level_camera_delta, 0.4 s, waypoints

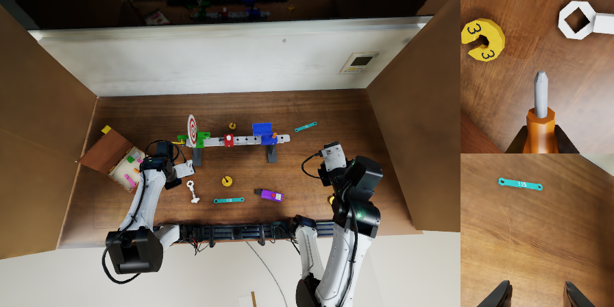R 342 603 197, 25 63 74, 85 -51 16, 31. L -256 799 178, -11 99 6, 44 10 -89, 14. Camera 909, -1 94 35, 100 1 0

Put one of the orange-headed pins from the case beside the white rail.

R500500500500500500501 L677511502498515498486
